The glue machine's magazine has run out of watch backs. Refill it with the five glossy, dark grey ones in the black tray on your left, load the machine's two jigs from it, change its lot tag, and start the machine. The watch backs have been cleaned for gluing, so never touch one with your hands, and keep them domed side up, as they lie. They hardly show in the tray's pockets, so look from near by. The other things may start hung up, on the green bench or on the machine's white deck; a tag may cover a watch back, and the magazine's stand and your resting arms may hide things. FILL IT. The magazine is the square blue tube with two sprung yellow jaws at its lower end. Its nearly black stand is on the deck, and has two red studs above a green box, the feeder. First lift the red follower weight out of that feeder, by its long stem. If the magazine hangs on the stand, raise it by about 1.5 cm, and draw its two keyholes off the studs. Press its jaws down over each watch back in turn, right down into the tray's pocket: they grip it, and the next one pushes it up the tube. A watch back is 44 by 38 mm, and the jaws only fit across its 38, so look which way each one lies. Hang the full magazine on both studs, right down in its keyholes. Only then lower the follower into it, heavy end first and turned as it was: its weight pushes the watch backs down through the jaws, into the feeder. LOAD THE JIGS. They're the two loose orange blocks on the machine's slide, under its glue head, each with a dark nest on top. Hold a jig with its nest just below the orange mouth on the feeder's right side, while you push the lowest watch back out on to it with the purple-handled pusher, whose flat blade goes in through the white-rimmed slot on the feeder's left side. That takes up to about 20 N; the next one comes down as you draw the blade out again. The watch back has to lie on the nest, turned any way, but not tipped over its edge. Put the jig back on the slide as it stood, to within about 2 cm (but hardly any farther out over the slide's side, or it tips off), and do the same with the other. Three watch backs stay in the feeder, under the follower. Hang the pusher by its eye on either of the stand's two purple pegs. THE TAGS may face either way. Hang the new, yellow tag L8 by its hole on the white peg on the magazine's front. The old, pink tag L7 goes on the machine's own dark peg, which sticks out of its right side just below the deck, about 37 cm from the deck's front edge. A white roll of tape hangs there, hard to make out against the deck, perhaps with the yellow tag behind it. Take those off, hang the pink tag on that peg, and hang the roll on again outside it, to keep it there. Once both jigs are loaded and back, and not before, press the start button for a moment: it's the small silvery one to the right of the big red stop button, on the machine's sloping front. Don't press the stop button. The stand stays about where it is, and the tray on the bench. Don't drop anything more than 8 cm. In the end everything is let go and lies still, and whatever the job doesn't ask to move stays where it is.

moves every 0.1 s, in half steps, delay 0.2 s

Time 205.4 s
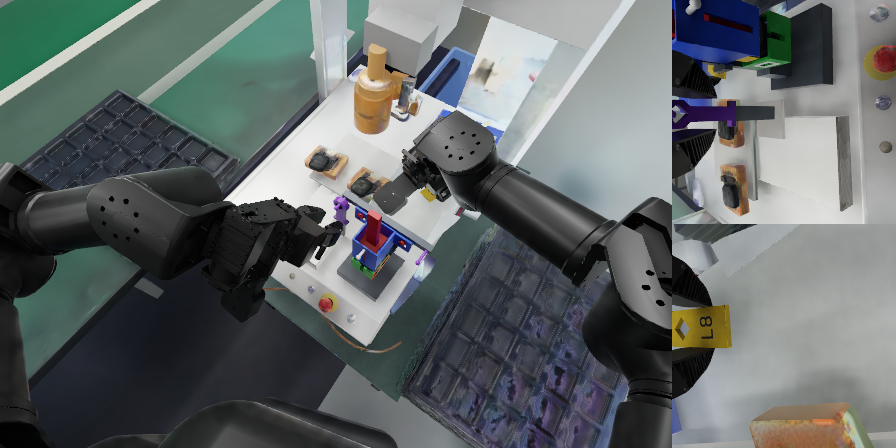C564 R557668355531592523441499581033e575586267 L498635318540575552421500561026e394601289

R500496503
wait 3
R501490504503494498490e508494497
R506466518512482496490e523480491
R510434532521464492490e542462480
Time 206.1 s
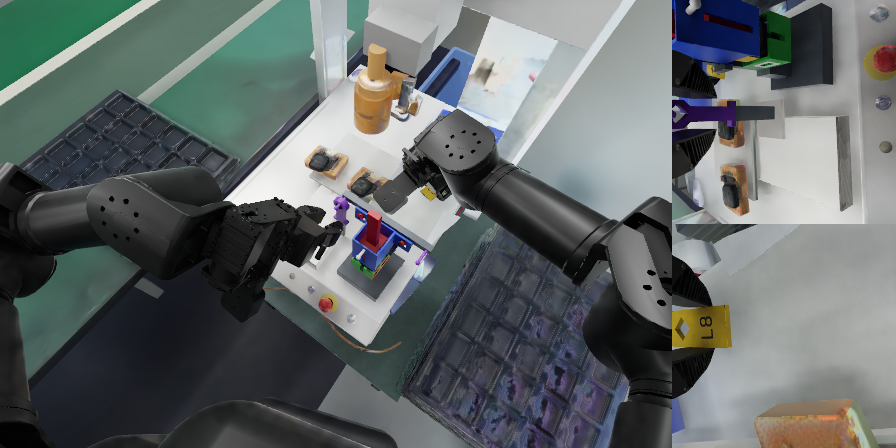C564 R557667355531592524441499581033e576585266 L498635318540575552421500561026e394601289

R510406535528450487490e558446468
R496386522532438487490e568436454
R483376500533430484490e576432441
R473378473530426481490e575432429
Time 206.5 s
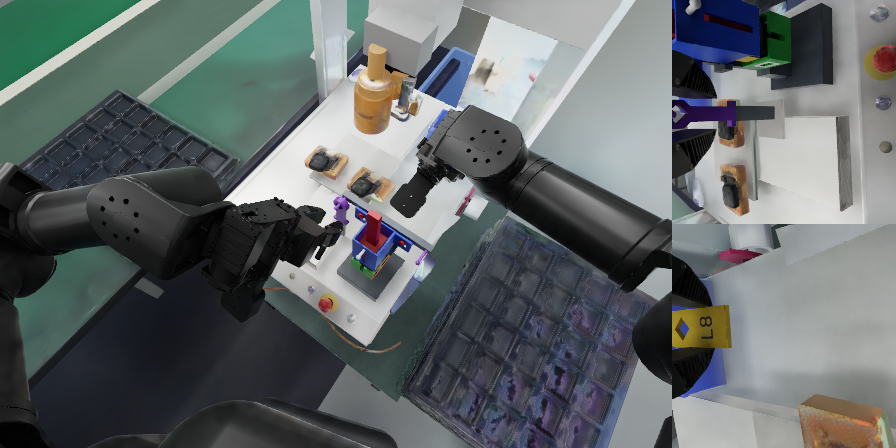C564 R559655361528586543424492564033e583579263 L498635318540575552421500561026e394601289

R462390446525426480490e569438421
R461408425519430479490e561448417
R464428415517438478490e552458418
R472448417513450481490e541470427
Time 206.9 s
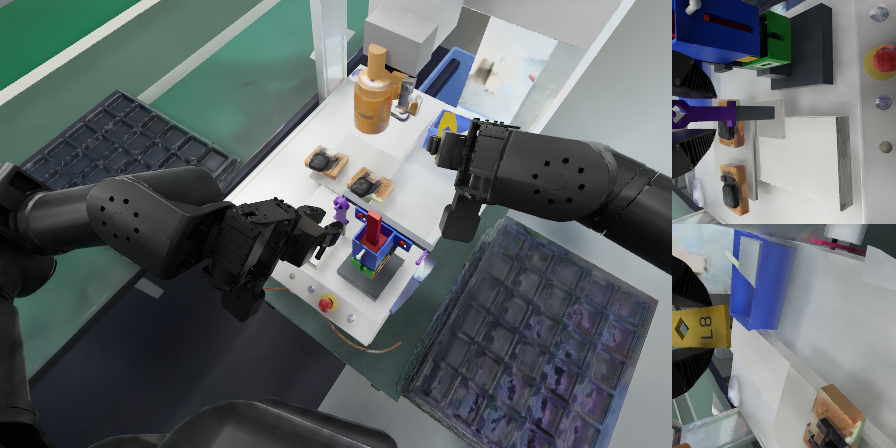C564 R554631357507571570401495516033e598565249 L498635318540575552421500561026e394601289

R479468429507462485490e530482442
R487484455503478490490e517490466
R496494481502492496490e507496485
R498500494
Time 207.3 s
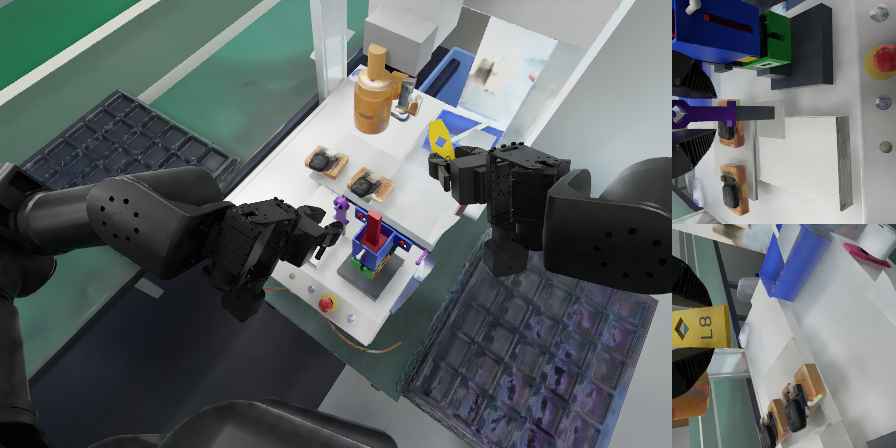C564 R547619341488565575403509477033e607559235 L498635318540575552421500561026e394601289

hold
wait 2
R484494502504492492490e494496509
R439468507516472471490e477482529
R384438509530452449490e455470554
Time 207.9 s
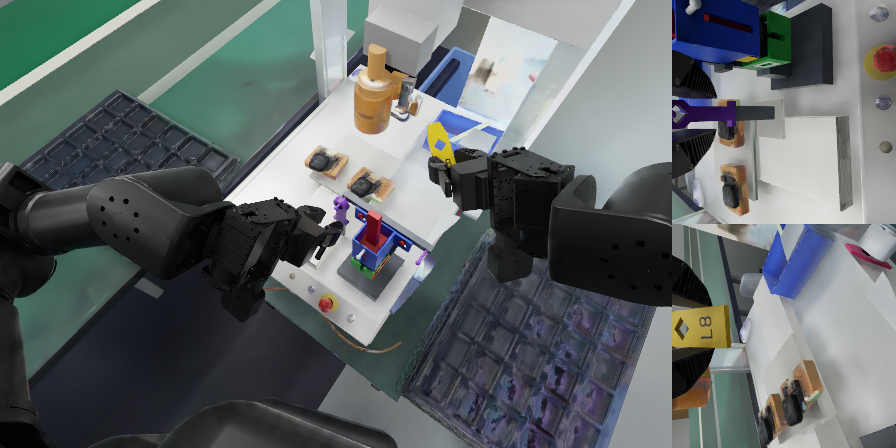C564 R547618340487564576404511475033e606558234 L498635318540575552421500561026e394601289

R351416508541446441490e440464565
R356416502543452450490e440468557
R399440496530468466490e458478535
R458472496512486486490e482492516
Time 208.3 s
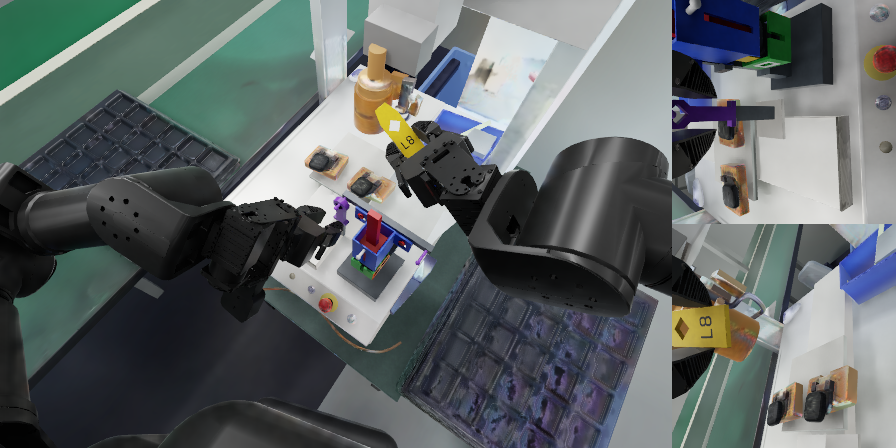C564 R525605342483550585426550455033e599553243 L498635318540575552421500561026e394601289

R490492500
hold
hold
hold
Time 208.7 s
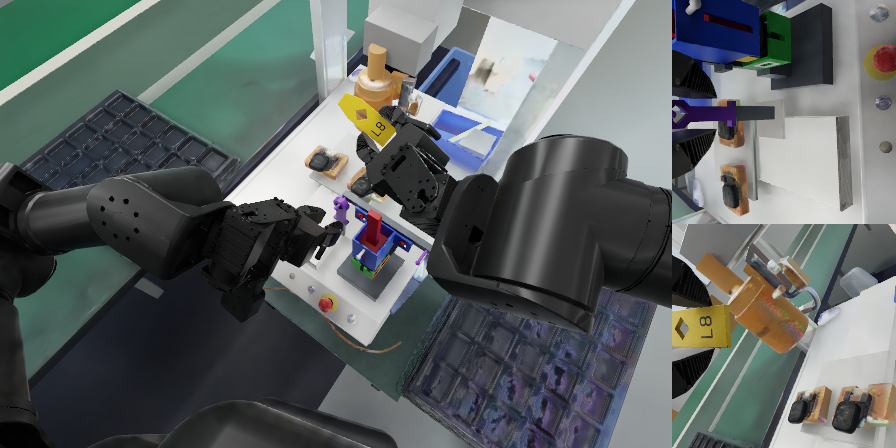C564 R516599341479544587437562453033e594550246 L498635318540575552421500561026e394601289

L499490498499500498500e496494498
L495466496494500495500e490480500
L491436491489500491500e484466499
L490418493486498488500e482460498
L490420493489498488500e483462497
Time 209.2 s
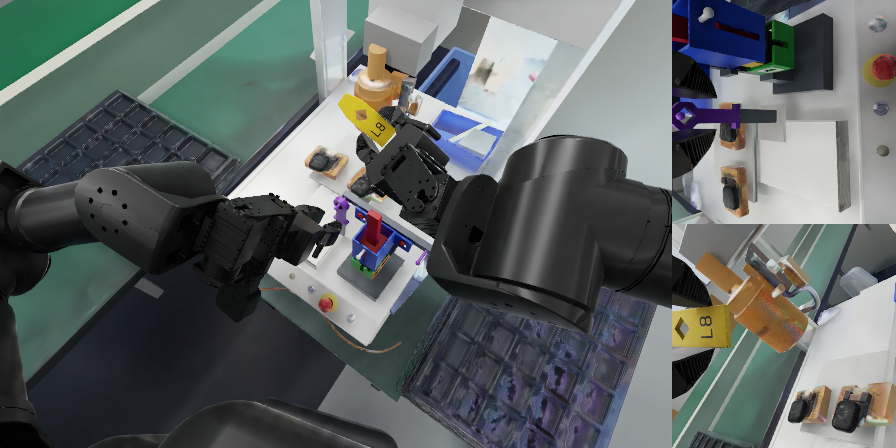C564 R515600341479544587437561453033e594551247 L498632317542576550421503561026e393600289

L493442497494498492500e488474497
L498474501e494488499
L500494503
hold
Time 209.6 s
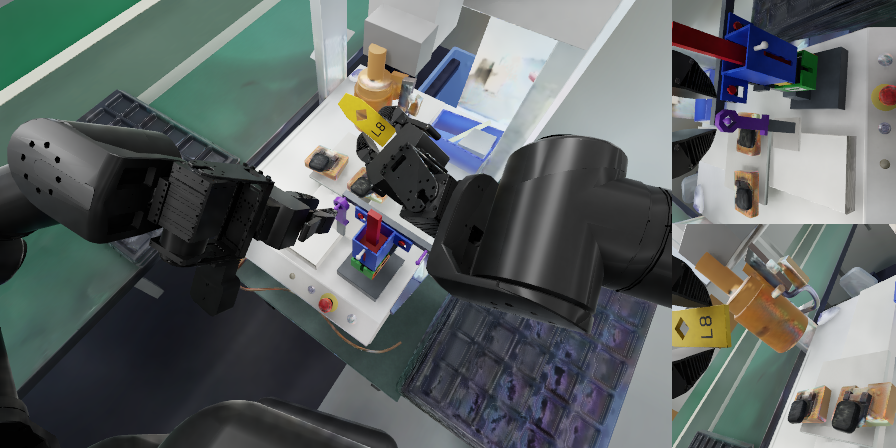C564 R516600341479544587437561453033e594551247 L496618315547576544421514560026e390593289

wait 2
L501498504496498498500e500500500
L505490511484490492500e502498503
L512478523470480485500e507496507
L518464539456472480500e515494511
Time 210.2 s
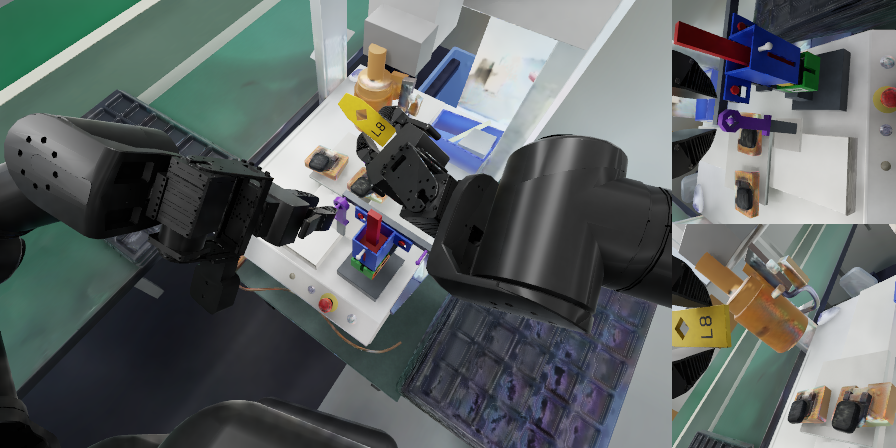C564 R516600341479544587437561453033e594551247 L496617315547577543421517558026e390592289

L520452552445464475500e520492515
L518442563440458471500e520490515
L516436570436456469500e520490515
L512434572434458469500e522490514
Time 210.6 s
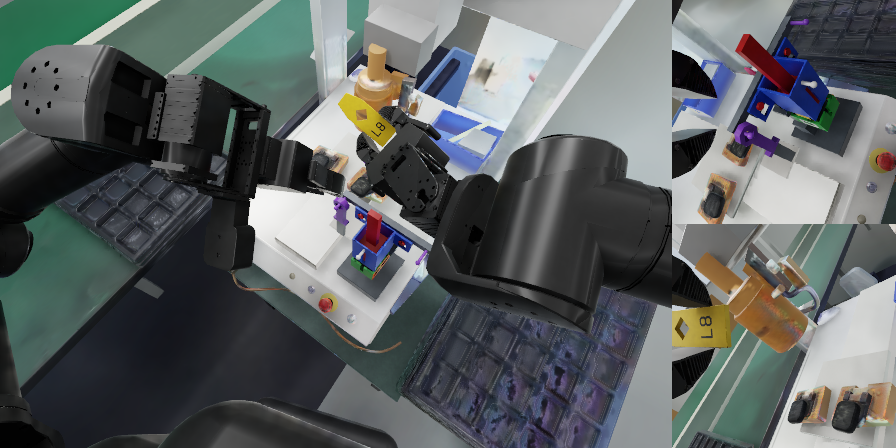C564 R516600341479544587437561453033e594551247 L500610323553581525416545529026e393591291

L507434571436460469500e522488514
L502438568440464471500e518490512
L497446558448470476500e517490510
L497460547463478482500e513492508
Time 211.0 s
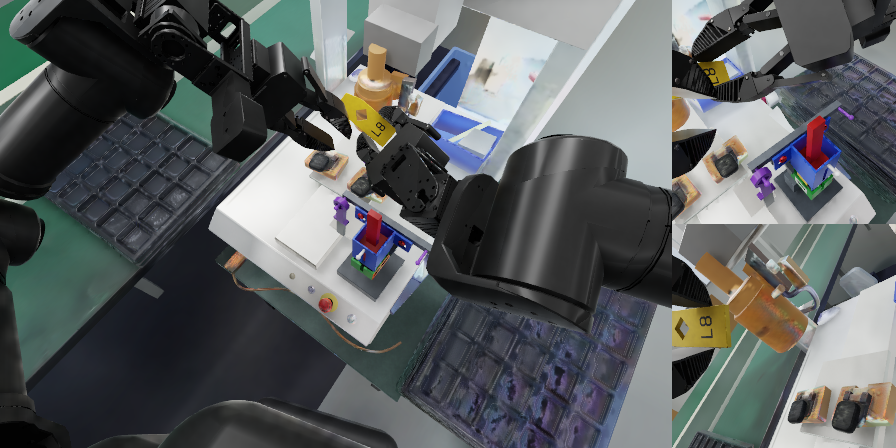C564 R516600341479544587437561453033e594551247 L502596336566575504427565478026e397589294

L497474527477488489500e509494506
L500488510492496496500e504498502
L500496503
hold
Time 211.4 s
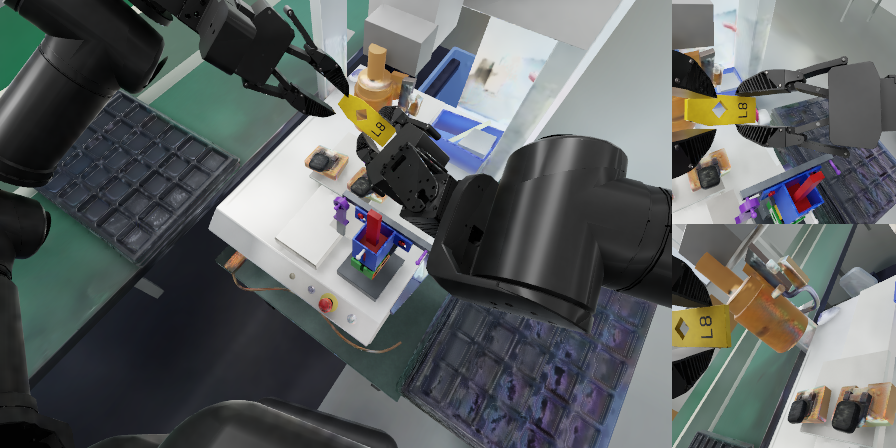C564 R516600341479544587437561453033e594551247 L502590344574567497439565454026e399587295

hold
hold
L507504500500500500519
L514510500500500500519
L517514500500500500514
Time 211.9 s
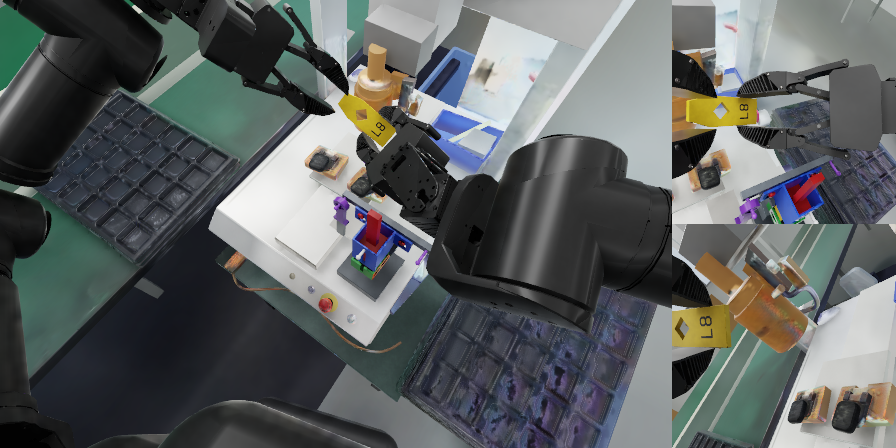C564 R516600341479544587437561453033e594551247 L502589344574567497439565454026e400587295

L514514500500500500506
L513512498
L513512498
L512512496
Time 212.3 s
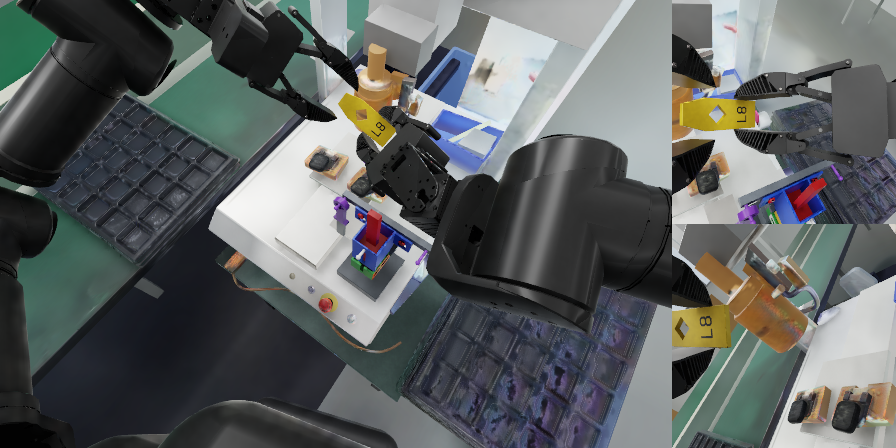C564 R516600341479544587437561453033e594551247 L504591344574567498440565454044e401588296

L509512499
L509510499
L509510499
L508508497
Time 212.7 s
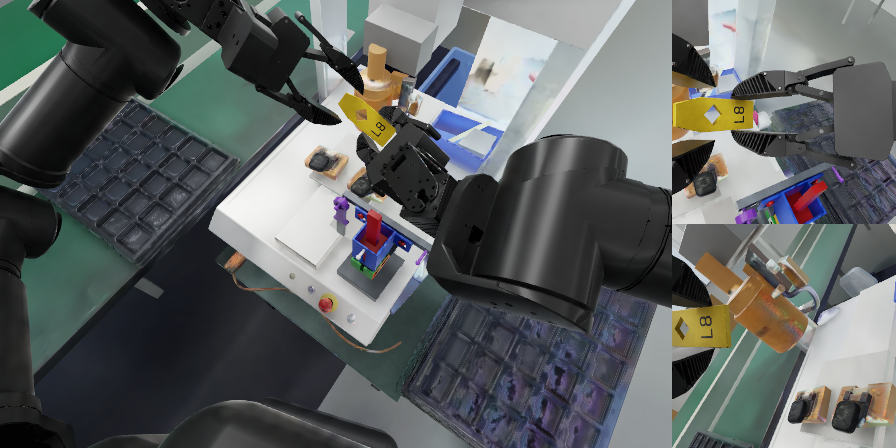C564 R516600341479544587437561453033e594551247 L506593344574567498440565454045e402589296

L506508498
L506508498
L506508498
L506508498
